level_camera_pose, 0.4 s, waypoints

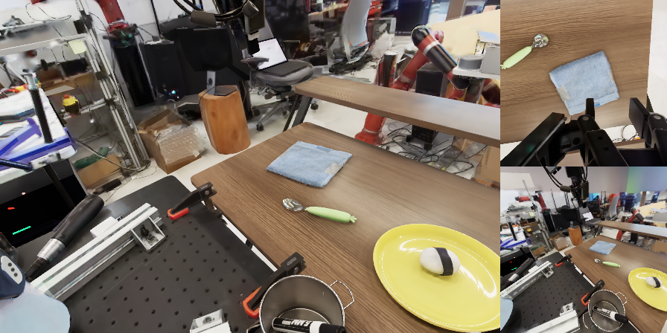R -19 94 557, 7 99 15, -49 -9 87, 38. Camera 419, -8 54 84, 99 15 0
R495524389507599515451491587038

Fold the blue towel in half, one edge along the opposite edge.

R507536392506599512445493583038
